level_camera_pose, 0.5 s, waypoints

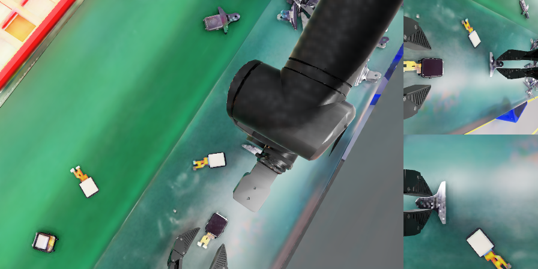R 139 674 116, 8 99 13, -84 0 54, 21. L 12 665 -97, 40 67 62, 84 0 -54, 55. Camera 707, 0 98 19, 100 0 0
R535669279508599513416500554021 L503666226540567562584500446055

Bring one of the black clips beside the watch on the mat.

R535669279508599513416500554014 L505669228540568562584500446056
